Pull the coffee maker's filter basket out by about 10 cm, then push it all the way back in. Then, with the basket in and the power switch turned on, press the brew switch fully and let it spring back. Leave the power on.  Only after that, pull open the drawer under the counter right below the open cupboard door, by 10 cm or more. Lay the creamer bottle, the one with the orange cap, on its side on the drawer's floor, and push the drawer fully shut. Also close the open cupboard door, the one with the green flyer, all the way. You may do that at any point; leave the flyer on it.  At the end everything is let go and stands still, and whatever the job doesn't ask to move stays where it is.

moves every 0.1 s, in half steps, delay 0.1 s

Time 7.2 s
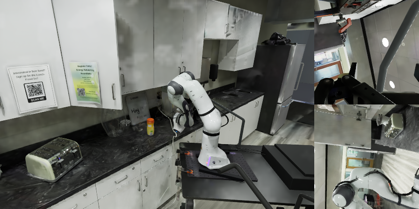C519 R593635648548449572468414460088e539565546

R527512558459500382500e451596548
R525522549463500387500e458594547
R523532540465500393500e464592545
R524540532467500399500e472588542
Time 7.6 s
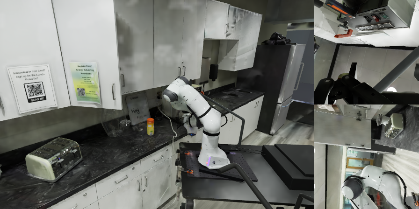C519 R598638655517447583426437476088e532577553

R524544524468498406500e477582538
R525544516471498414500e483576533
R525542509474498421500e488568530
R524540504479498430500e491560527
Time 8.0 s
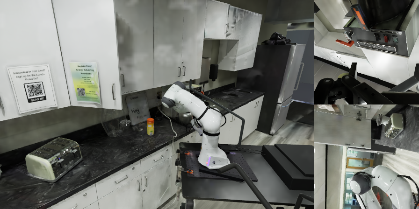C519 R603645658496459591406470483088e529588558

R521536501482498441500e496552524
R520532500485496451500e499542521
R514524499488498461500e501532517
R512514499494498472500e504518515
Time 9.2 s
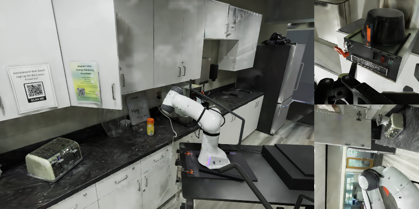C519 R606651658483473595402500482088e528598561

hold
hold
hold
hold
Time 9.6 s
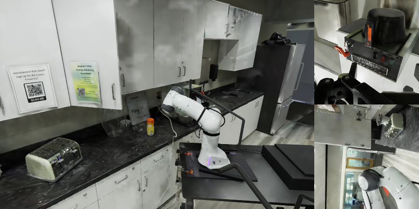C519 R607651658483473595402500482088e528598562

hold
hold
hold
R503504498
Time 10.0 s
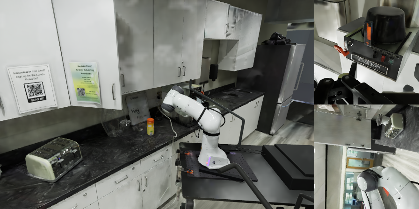C519 R606651659483472595402499482088e528597562

R503504498
R502504499
hold
hold
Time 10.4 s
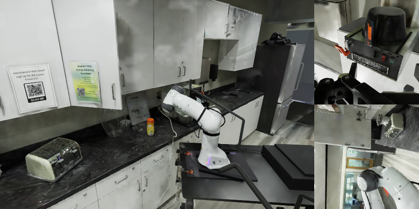C519 R606651658483473595402499482088e528597562

hold
R501502507
R499502516
R499500534502496499494e494538505
R500500556503496500494e494552512
R502498574504494499491
R503500586504492499500
R505502592504490499491
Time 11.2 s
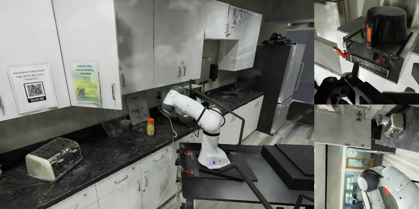C519 R605650665482470594402500481078e529599564

R507506594503488500495e502594529
R505508595501488502491e502600526
R501510593500486500500
R495512592500486500492
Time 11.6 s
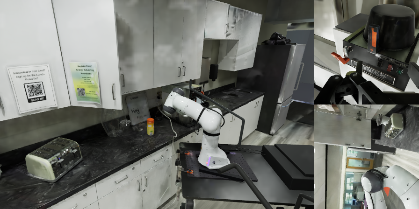C519 R607648676480467592402500479068e532604568

R494512590501486502500
R494512590500486503493
R491510590498488504500e517574525
R487506588497488502500e512566519
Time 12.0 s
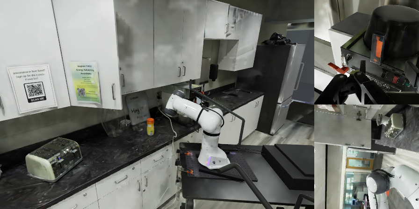C519 R607647687477465591403501475060e534609572

R479504584494490502500
R477508571494490502500
R477510558494490502500
R481516540494492502490
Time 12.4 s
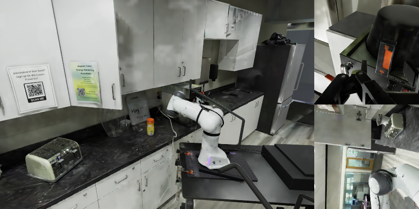C519 R605644696475464590403502474060e536612574

R485522527492492503490
R487526520491494502492
R487526515491494502500
R487524515491492502500
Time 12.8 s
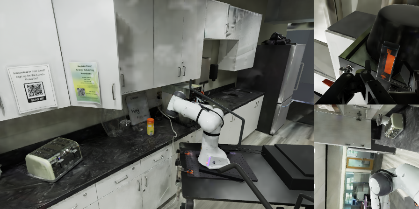C519 R605644698475464590403501474050e537612575

R485524514494492502500
R487522513494494502500
R491518507496496501500
R494510502
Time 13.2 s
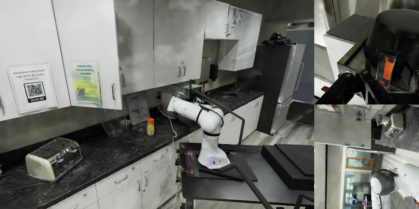C519 R604647700473466590404500471050e537615575

hold
R499496496500500500460
R499494496503500500460
R499492496503502500460
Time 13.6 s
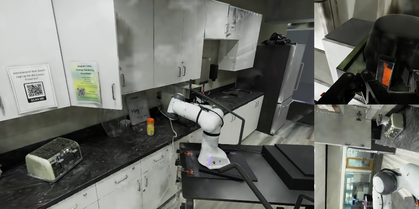C519 R603648700471467590405500470039e536617575

R508492497503502500462
R510492497501502502465
R510492497501502502465
R510492497501502502465
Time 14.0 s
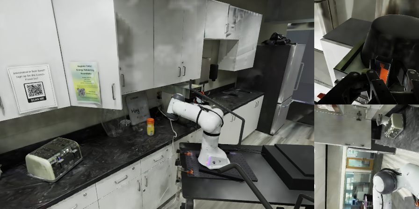C519 R602648700471467590405500470036e536617575

R510492497
R510492497
R510492497
R510492497
R515492491
R522492483
R540492464
R556492444
R565492434
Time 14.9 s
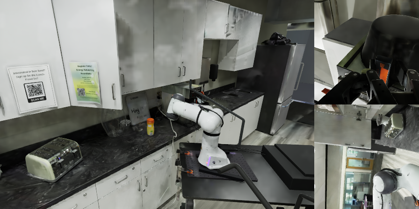C519 R606648696472468590404500470036e536618575

R564492435
R557492443
R546492455
R529492472
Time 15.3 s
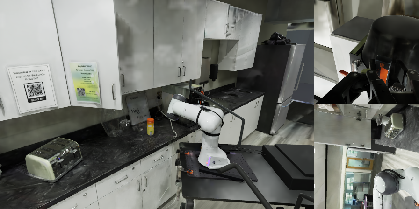C519 R614648687473468591404500471036e537618575

R523492477
R520492480
R520492480
R518492481
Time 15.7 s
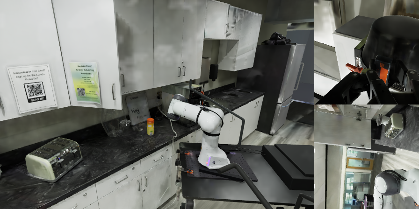C519 R617648684473468591404500471036e538619576

R518492481
R517492482
R517492482
R515492486
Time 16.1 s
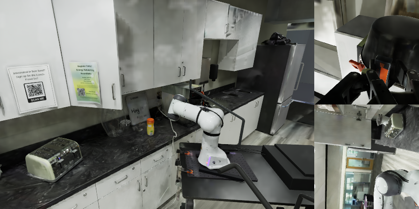C519 R620648682473468591404500471036e538620577

R510492490
R506492495
R503492498
R502492499
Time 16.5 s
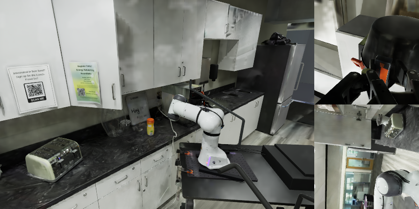C519 R621648681473468591404500472036e539620577

R502492499
R502492499
R500492500
R498492501
R497492502
R498492504
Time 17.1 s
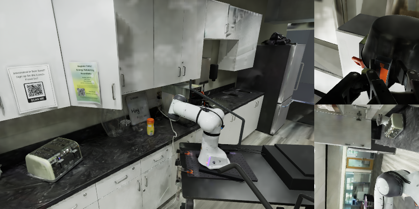C519 R621648680473467591404500471036e539620577

R496492505
R496492505
R496492505
R490492510
R485492517
R472492532
R458492547
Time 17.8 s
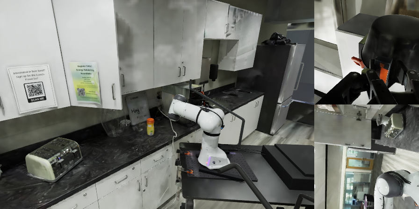C519 R621648681472467590404500470036e539620578

R447492562
R440492569
R436494575
R436494575500508497490
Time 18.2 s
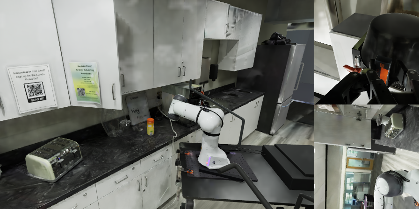C519 R614648688470465589405498468036e538620577

R438494573499508496490
R441494571499508496490
R452494560499508496490
R462494549498508494490
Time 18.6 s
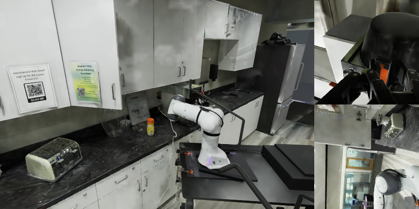C519 R605648697470464588406498467036e537620576

R472494539496510495490
R479494532496510495490
R482494529496510495490e489482489
R482494529496510495490e490482490
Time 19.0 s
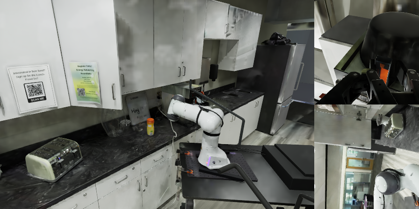C519 R602648700470464588406498467035e537620575

R482494529496510495490
R479494532496510495490
R479494532496510495490
R479494532496510495490
R479494532496510495530
R479494532496510495530
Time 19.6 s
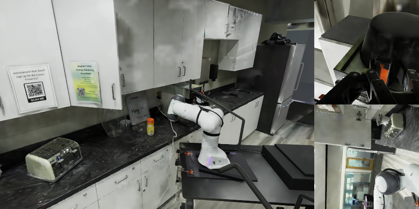C519 R602648700470464588406498467035e537619575

R479494532496510495530
R480508526492510493523
R484532512491508492514
R481544505489506489505
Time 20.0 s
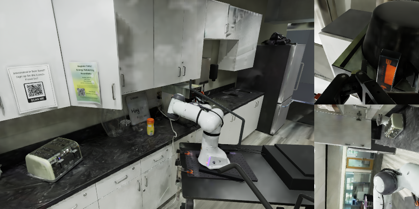C519 R603642704474461588405496470066e537618575

R476544501490502487500
R476536498493500491500
R479526499495500494500
R483518498496498495500
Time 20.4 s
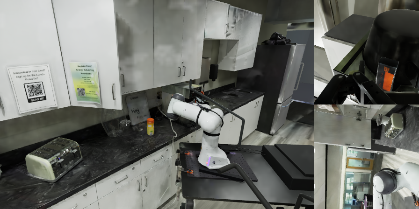C519 R602645704474464590404498471066e536617575

R484514499498498494500
R486514498498498494500
R486512498
R493512491
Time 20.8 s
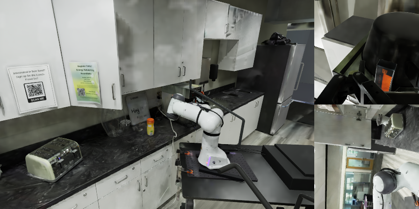C519 R601646704474465590404499472066e536617574

R498512481
R510512464
R524512446
R533504434502498503500
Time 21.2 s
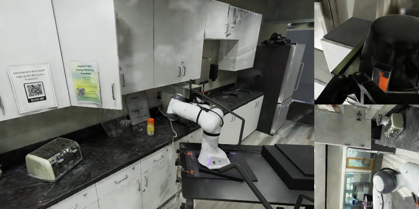C519 R601647703473466590404499472066e535617574

R537494426506498508500
R526470429510498520500
R517448434515498529500
R508432438518498537500
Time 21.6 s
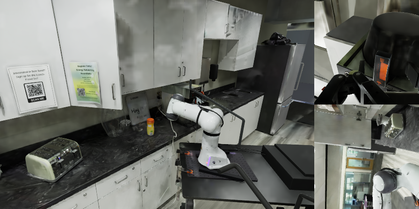C519 R604647696475463590404496471066e534616573

R502422440521498540500
R502420443519498541479
R501418446519498538479
R500418447518498537460
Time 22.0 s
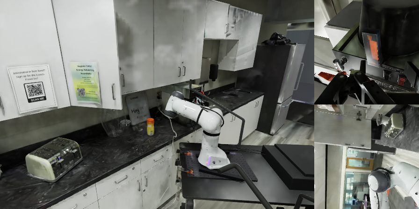C519 R601637692481453586406483470054e532609570

R498418451517498535461
R500430454515498529460
R505440458514500525465
R513456465511500517475
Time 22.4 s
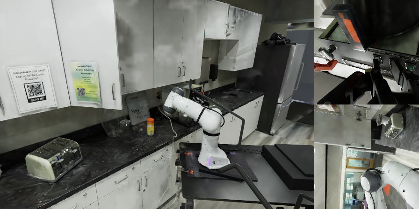C519 R598629689487446583409473468017e531601566

R519468473507500512484
R523480474506500508493
R524484476505500506500
R523486477505500506500
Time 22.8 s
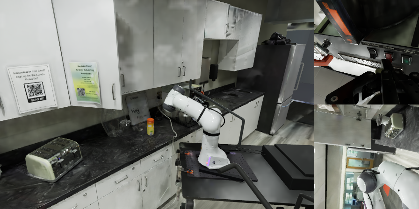C519 R597626688489445583410471469000e531598565

R521488478505498506500
R517488482
R509490485
R504492492
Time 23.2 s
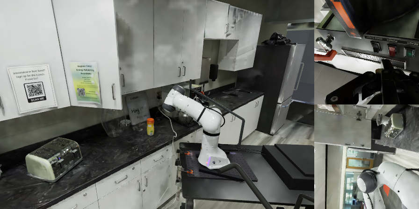C519 R600625685491443582411468468000e531597565

R500494497
hold
hold
hold
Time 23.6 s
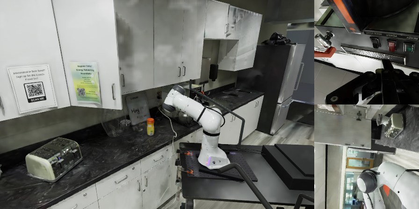C519 R600625685490443581411469467000e531597565

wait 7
R495502506
R492502509
R487502515
R480502520
R478502524
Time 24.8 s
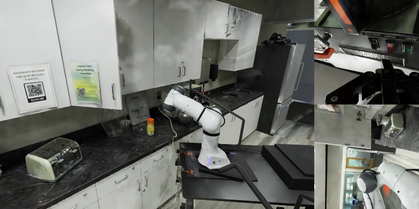C519 R599624686490442581411468466000e531597565

R476504528
R479506529498504497500
R482508529496506495500
R488510524495506496500
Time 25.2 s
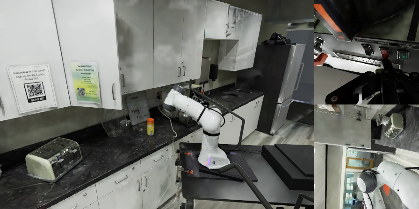C519 R596623688489441580412468464000e531597565

R490512523495506496500
R492512519495506496500
R492512519495506496500
R492512519495506496500
R492512519495506496500
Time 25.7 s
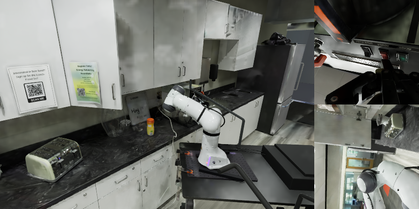C519 R596623688489441580412469465000e531597565

R500512510495506496500
R508512501496504498500
R519512493496504498500
R529512485496504498500
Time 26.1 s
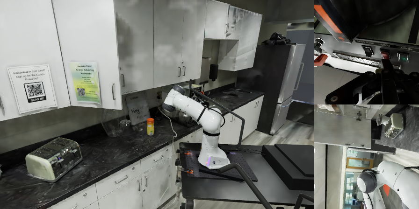C519 R596623688489441580411469465000e531597565

R529512485496504498500
R534510494
R532508503
R533506510
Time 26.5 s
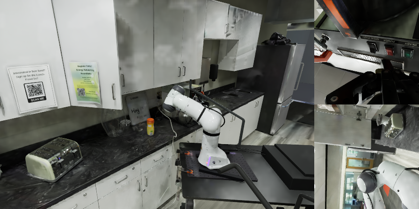C519 R599624687491442581411469468000e531597565

R530506512
R523508513
R519508515
R519510518
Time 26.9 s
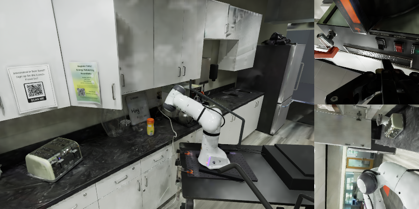C519 R602624688492442581410469469000e532598567

R520510520
R519510518
R514510515
R509510511
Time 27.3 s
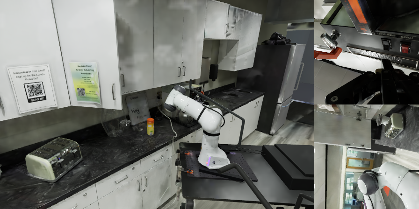C519 R604624689492442581410469469000e533598568

R507510509
R506510508
R508510507
R508508507
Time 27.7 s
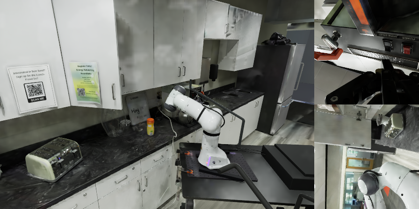C519 R604624690491442581410469468000e534599569

R506506505
R502504503
hold
hold
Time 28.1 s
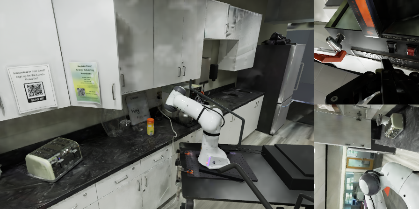C519 R605625690490443582411469468000e534600570

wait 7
R497498500
R494498502
R489498509
R485496514
R487498513
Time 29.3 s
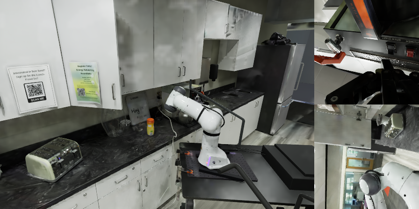C519 R604625691489443581411469467000e534600570

R487498513
R488500514
R489502516
R488502517
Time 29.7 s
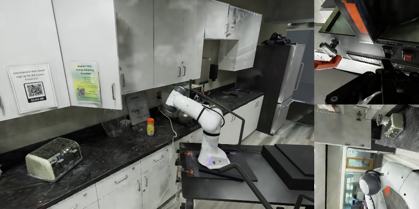C519 R603624693489442581412469465000e534600570

R488502517
R488502514
R490500513
R489500511
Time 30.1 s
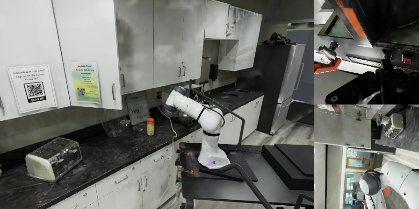C519 R602624693489442581412468466000e534600570

R490500510
R490500510
R490500510498504497500
R492500509
R491500507
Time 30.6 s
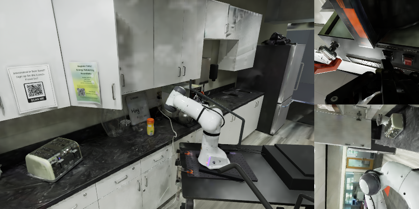C519 R602624694490443581411469467000e534600570

R489500506
R488500507
R488500507
R486500505
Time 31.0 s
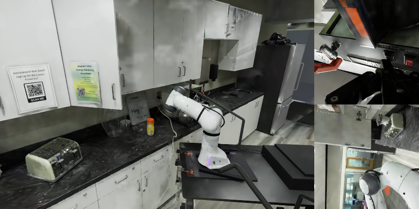C519 R603624694490443582410469468000e534600569

R486500505
R495500496
R503500488
R514502466498500501500
R523504444496502501500
R515508418490504503514
R503510396482508506507
R494506401483506508505
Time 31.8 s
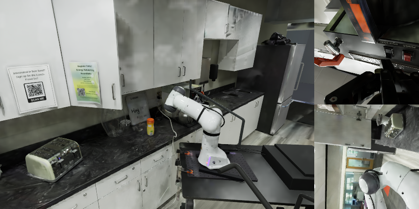C519 R603626689491446584409469471012e531598566

R485506395479510512505
R482506392477512513510
R482508388475514514507
R490504402481514512500
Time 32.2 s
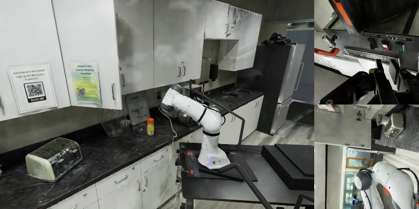C519 R597629677496456590410464478017e525591553

R490506402480514510508
R493506402479516512508
R494504404479516512507
R495502408480514510500
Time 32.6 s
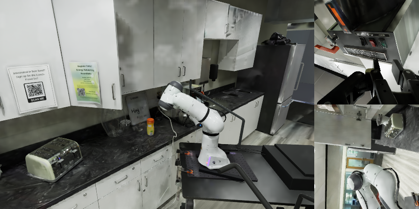C519 R592631666502466594410459487026e523581537

R498504418485514509507
R506504430488512507507
R510500441491512507507
R516496452495510506500
